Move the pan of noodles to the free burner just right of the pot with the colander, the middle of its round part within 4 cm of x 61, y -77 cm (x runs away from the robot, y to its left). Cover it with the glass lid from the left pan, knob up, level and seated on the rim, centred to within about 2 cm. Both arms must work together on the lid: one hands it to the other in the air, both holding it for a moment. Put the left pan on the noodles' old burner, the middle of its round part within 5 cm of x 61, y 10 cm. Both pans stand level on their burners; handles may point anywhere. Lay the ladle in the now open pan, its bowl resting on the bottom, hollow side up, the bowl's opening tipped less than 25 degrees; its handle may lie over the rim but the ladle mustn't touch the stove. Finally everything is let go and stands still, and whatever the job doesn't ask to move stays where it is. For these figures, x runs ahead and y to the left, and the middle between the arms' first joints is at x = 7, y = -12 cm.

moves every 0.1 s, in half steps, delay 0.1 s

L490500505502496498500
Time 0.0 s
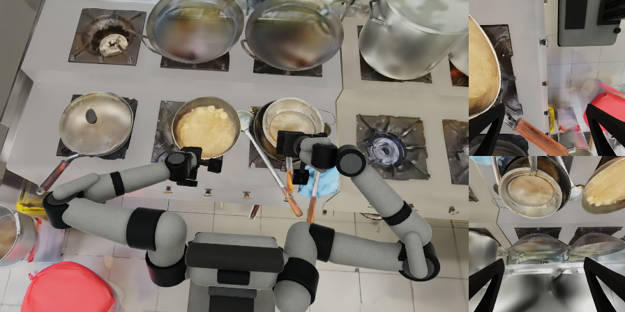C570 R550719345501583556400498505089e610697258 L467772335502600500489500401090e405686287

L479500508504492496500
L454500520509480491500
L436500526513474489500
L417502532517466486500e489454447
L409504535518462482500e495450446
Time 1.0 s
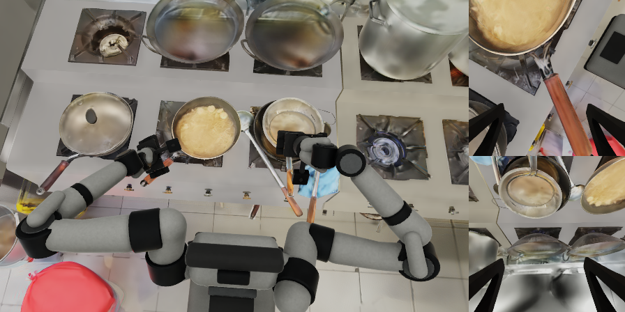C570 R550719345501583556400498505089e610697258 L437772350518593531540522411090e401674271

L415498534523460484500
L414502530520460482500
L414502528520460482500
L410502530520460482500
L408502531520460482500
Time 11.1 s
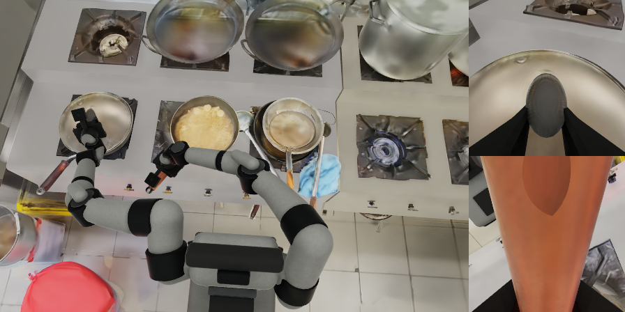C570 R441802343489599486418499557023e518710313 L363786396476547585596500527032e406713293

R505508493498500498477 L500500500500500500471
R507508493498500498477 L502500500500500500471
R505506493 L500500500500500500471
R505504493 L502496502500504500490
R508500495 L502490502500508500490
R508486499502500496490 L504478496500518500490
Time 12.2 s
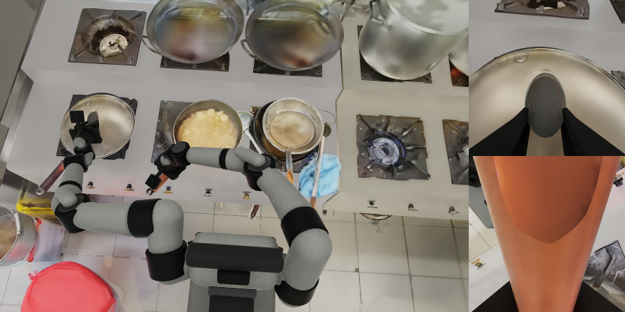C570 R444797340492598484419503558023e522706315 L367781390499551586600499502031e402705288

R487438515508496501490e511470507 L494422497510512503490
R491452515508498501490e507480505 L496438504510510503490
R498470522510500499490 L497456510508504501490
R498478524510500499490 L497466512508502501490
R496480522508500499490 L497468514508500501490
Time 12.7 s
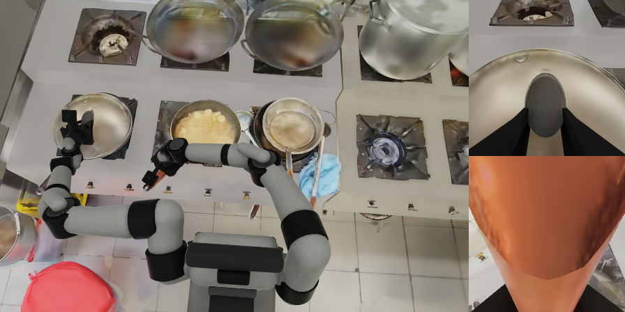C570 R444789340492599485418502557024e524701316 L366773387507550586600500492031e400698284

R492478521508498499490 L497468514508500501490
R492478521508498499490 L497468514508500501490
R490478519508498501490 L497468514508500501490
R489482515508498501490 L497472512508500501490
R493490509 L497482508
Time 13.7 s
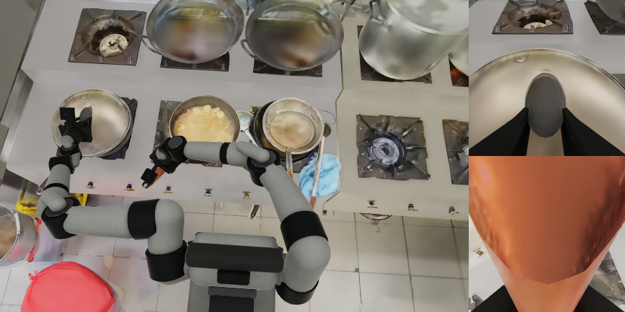C570 R443786342492599488418500557024e524700316 L366769389507547588600501492031e400697283

hold
hold
R506488501
R512476499
R526448498500496500490
R540432494498494498490
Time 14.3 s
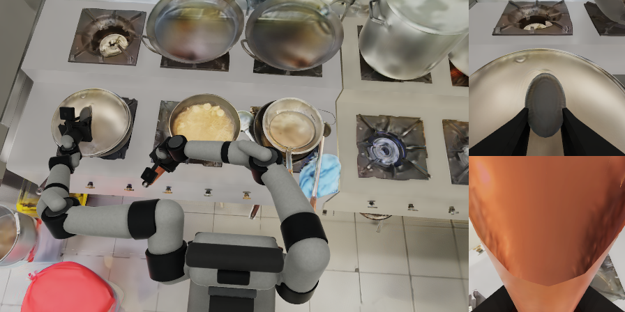C570 R444782342492599489417499556024e527697316 L366769389507547588600500492031e400697283

R566426498
R589428502498498498490
R619452503 L510500497
R639472509498506496490 L520498496500504500490
R652488510498510498490 L541496490498510500490
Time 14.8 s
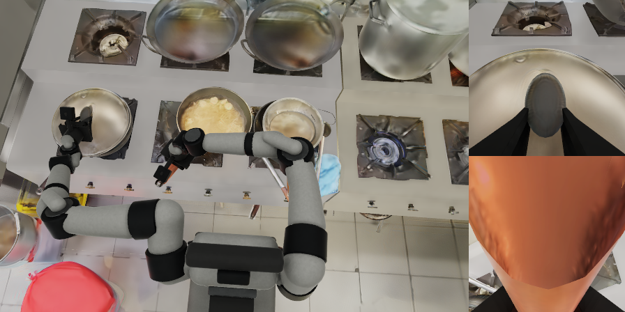C570 R460766339492599489414499551024e544684316 L368769389508547588600500491031e400696283

R653494506498508498490 L555492485498512500490
R651494502498508500490 L573484483500516502490
R647490504500508500490 L581480480500520504490
R647488506500510500490 L586482478500524504490
R655496504498510500490 L584482478500524504490
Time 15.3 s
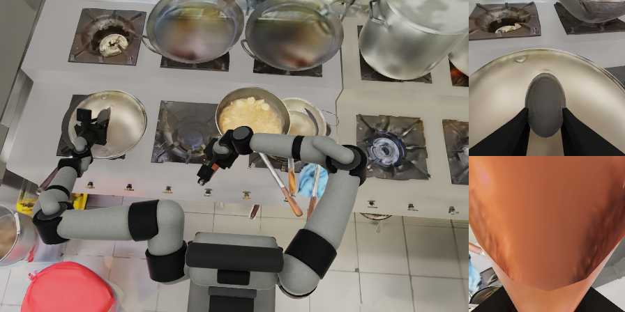C570 R494764339492599489416499554024e570674306 L386767385522547586597498476031e399690279

R665502501498512498490 L586484478500526504490
R659498499498512500490 L590486477500528502490
R651494500498514500490 L592486477500528502490
R644490511500516502490 L596488477500530502490
R645490523504520502490 L598488477500532500490
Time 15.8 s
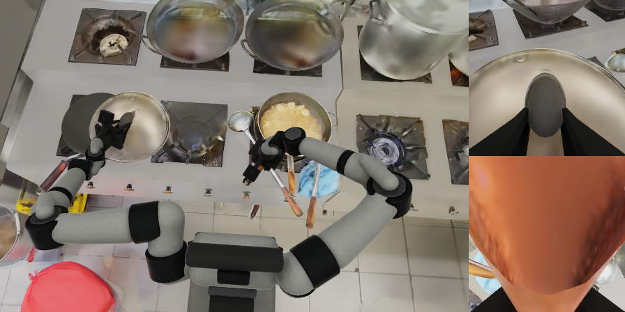C570 R533765337491599486419501559024e588669288 L411763380542547578588500452031e399684276

R657494529504526498490 L598488477498534500490
R661500525502528498490 L596488475498534500490
R655504520500528500490 L598492473498532500490
R650506518500528502490 L598496471498532502490
R647502520502528502490 L600498471496532502490
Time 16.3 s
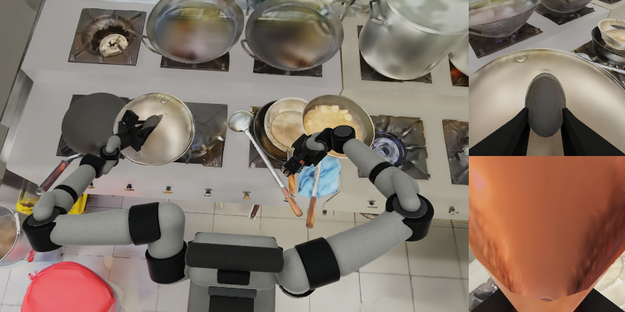C570 R569767342491599489432502573024e595669278 L434758374562546563571501429031e400682275

R645500525502528502490 L600494473496532500490
R645500525502528500490 L606492472498532498490
R630518518502524500490 L606494472498532500490
R617534509500520502490 L604496472496530500490
R591558506500516504490 L604494472498530500490
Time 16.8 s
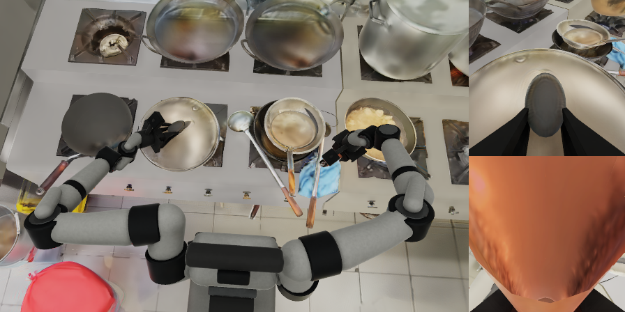C570 R599770348490599492445501583024e597675279 L456756369575547546552501415031e400682277

R571574505500514504490 L604490474498530500490
R553582507500510504490 L606490474498530500490
R549582507500510504490 L606488474500530500490
R541576504500510504490 L606486472500530500490
R540570498500510502490 L606486472500530500490
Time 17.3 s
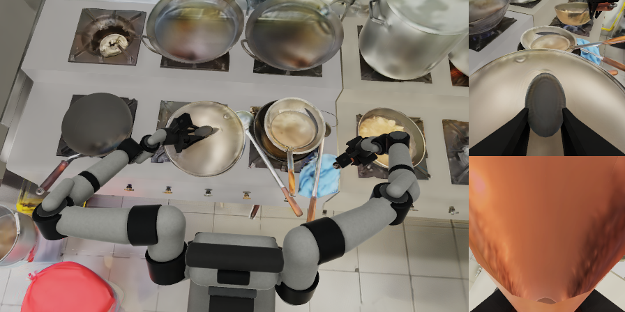C570 R614789351488599493450500587024e596691290 L479753364584547527530501405031e402686283

R525566484496508504490 L596488475500526500490
R503574468491504507490 L586490476500522500490
R491566465491502507490 L560496480498516500490
R489556467493502507490 L543498484498512500490
R493540471492502505490 L523500490500506500490
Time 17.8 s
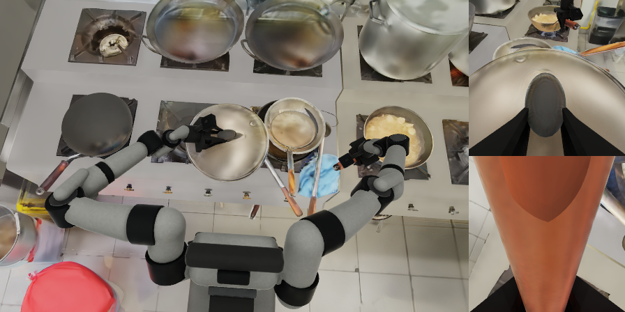C570 R620799354489599496454499589024e592702297 L497750360588547512513500401031e404691289

R497532470492502505490 L513502493
R497526470492502505531 L509504493
R495526466492502505532 L509504493
R495524466492502505528 L509502493
R493522471492502505508 L507502493
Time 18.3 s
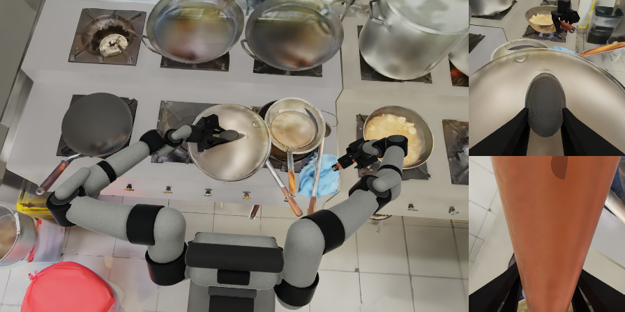C570 R620801353490599495453500588054e591704298 L499750359588547510511501401031e405691290

R494520474495504507500 L504504496
R493522472495504507500 L502504498
R500518474494502503500
R502500484498502500500
R505484493
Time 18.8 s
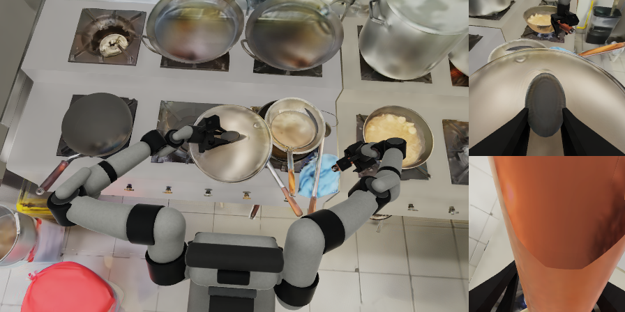C570 R618803350487599493454500589054e592702296 L500750359588547510511500401031e405692290

R513452505508508495500
R511430513511512493500
R518392522515520491535
R524370522515526491535
R517376508509524491522
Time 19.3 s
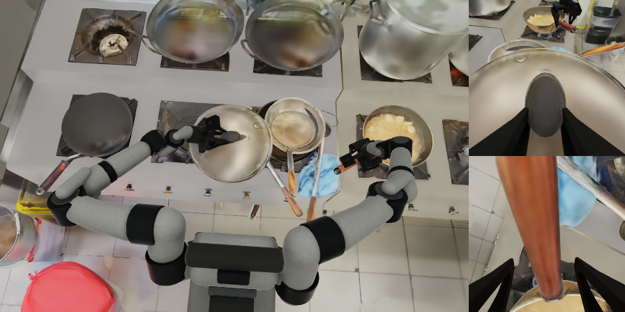C570 R620789351491600500464497593076e595690290 L500750359588547510511500401031e405692290

R514388505507524491505
R506422503506518495500
R502448504504512498500
R502480496
R497496494
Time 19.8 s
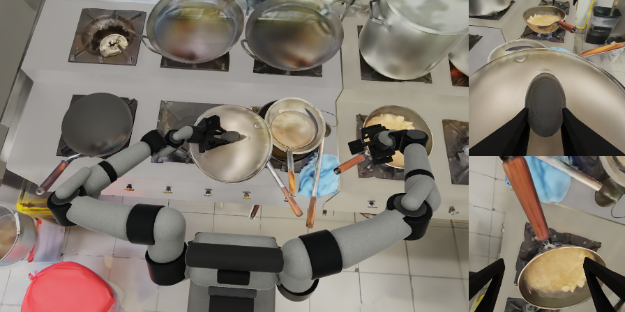C570 R623768353497600506478493597088e597675279 L500750359588547510511500401031e405692290

R498500496
R496500496
R496500496
hold
hold
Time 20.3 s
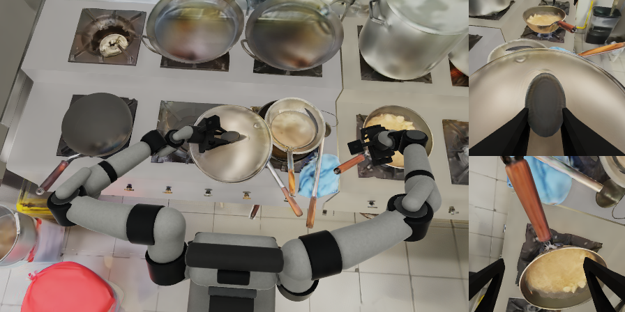C570 R623768353497600506478494597088e597674279 L500750359588547510511500401031e405692290

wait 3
R486496501498500502500
R472492503499500506500
R438482508498500516500
R416476508496500522500
R390468510494500527500
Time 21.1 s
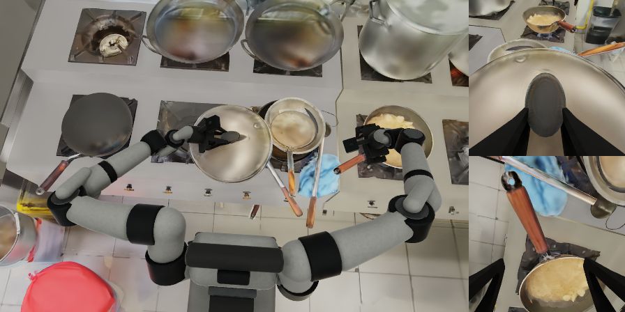C570 R614766353489599504480494598088e597673278 L500750359588547510511500401031e405692290

R375464512495500531500
R369460512495502535500
R373462512493502537500
R373462512491502537500
R369462516493502537500
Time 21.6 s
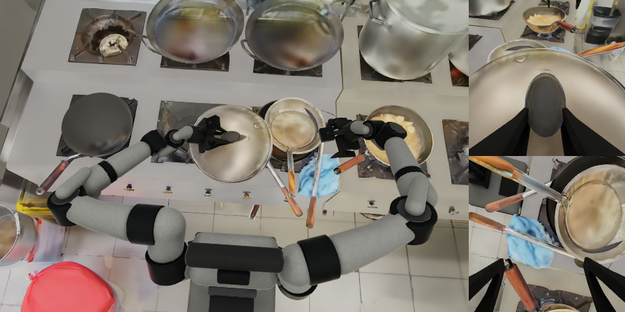C570 R580756355457590498485495599088e596671277 L500750359588547510511500401031e405692290

R361462517494498539500
R359462515494498541500
R361466513492500541500
R362474509492498539500
R361474513493498537500
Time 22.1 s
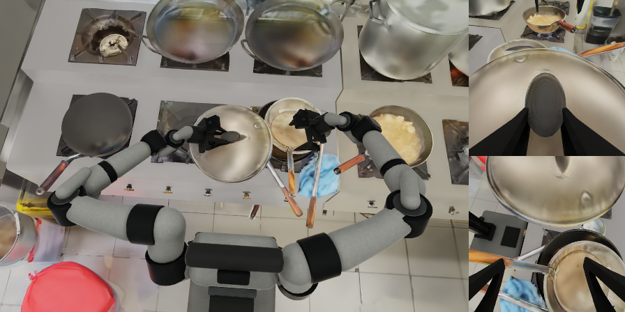C570 R549747358431572493487497599088e595672281 L500750359588547510511500401031e405692290

R359472513493500535500
R372476510493500531500
R388480508494500527500
R423488509498500518500
R446494505499500510500
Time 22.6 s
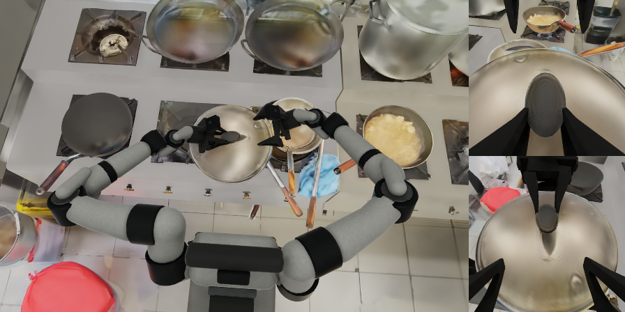C570 R519740360415551489487499599088e592677289 L500750359588547510511500401031e405692290

R474496506
R486496505
R493498507
R493498507
R493498507
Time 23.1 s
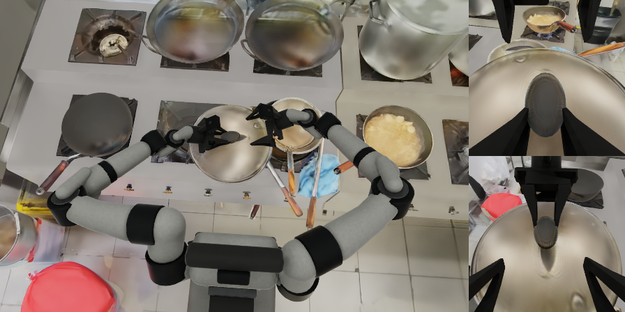C570 R515740360413548489487499599088e591678291 L500750359588547510511500401031e405692290

R496500504
hold
hold
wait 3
R494504499500500502476
R488508497500500502476
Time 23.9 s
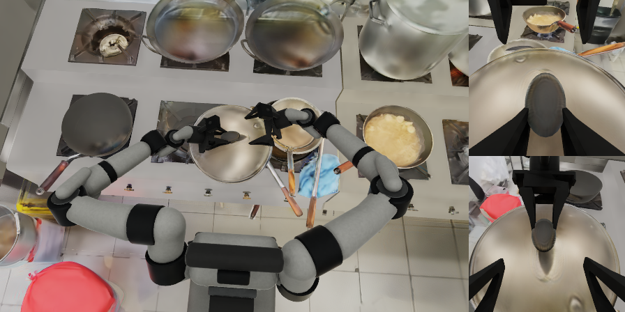C570 R514740360413548489487499599078e591679292 L500750359588547510511500401031e405692290

R476518496500498500486
R465526493
R457532490
R457538488
R463532487
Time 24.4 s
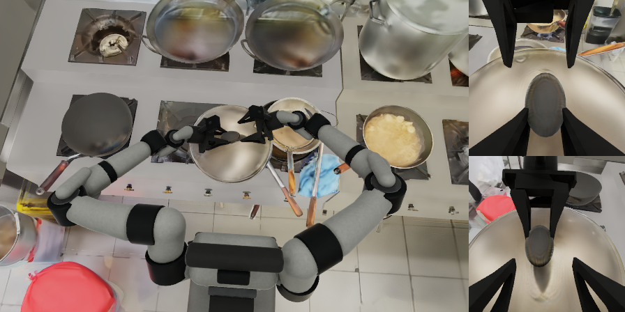C570 R507744361412547490488498599063e589681295 L500750359588547510511500401031e405692290

R469524487
R481516490
R489514491
R495510492498498498460
R499508494498498498460
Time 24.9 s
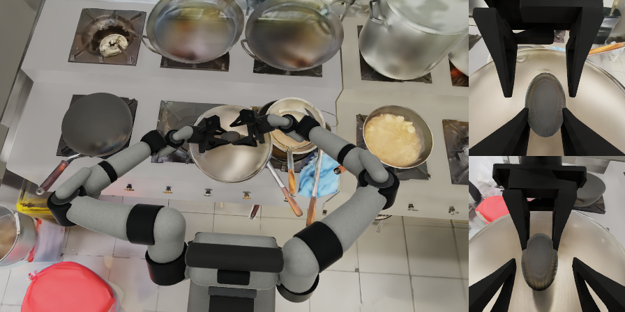C570 R501747360412547490487499599056e587683297 L500750359588547510511500401031e405692290

R501506494500498498460
R502504496500500500467
R502504498500500500467
R502504500500500498467
R502504500
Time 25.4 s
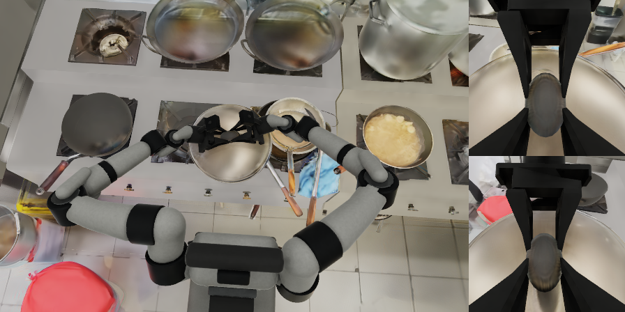C570 R501748359412547489487499599033e587684297 L499750359588547511512501401031e405691290

R502504498
hold
R502504498
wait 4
L500500500500502500527
L500498500500502500527
L500498502500500500524
R494484505 L493510507498496502505
R495478509505500506490 L488518505496494504500
R495480507 L490516503
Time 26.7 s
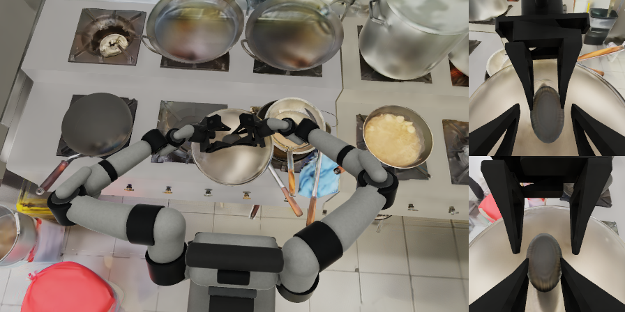C570 R502751358414549488487501599033e587684297 L501748358589546508509501400056e405691291

R496488504 L490512503
R496492502 L484502503
R498494500 L478496502
L462484498
R498498498 L451470495
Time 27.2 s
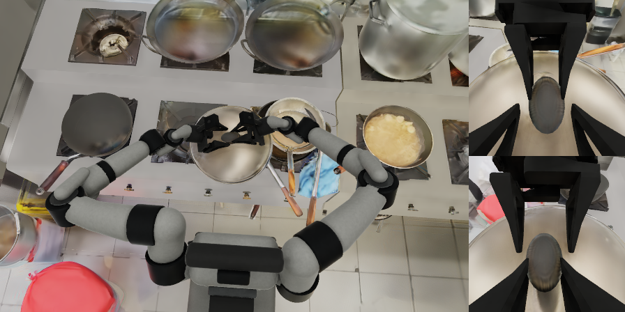C570 R501749359413548489487500599033e588684297 L496749359587547510512500401056e404688288

R512498503500506500490 L429466493500498502500
R529496505500512500490 L415468492498494504500
R562498514500526500490 L391488492495486509535
R586500518498536498490 L381504491493480513535
R608502520498544498490 L371516492489478515521
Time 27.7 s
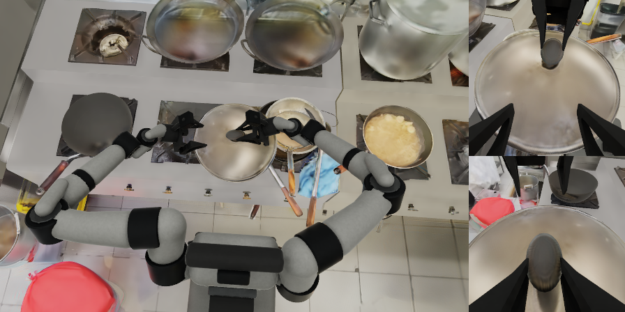C570 R510748361411546501501500600033e591681291 L473744358583553517521498402087e401678277

R617498523500548496490 L365522491489476513500
R622500521500550496490 L361522493489474513500
R626500518500550498490 L364526489489474513500
R626504512498550498490 L366526488489474513500
R628506510500550498490 L366526486487474513500
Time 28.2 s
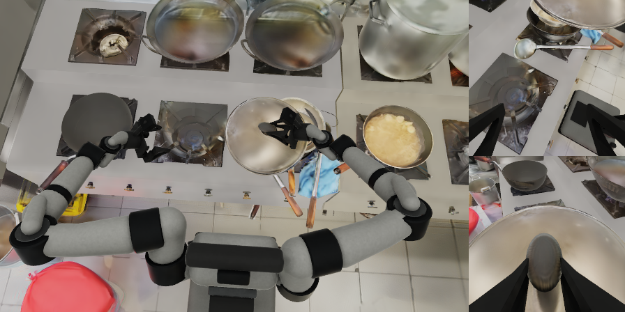C570 R538746366420547537542500591033e598675277 L439750357571564530544493410090e401670267

R625506508500548498490 L366526488487474515500
R625506506500548498490 L366528486485474515500
R627512504500550498490 L366528486485472513500
R627518500500550500490 L366526488485470513500
R626524496498548500490 L367526490485468515500
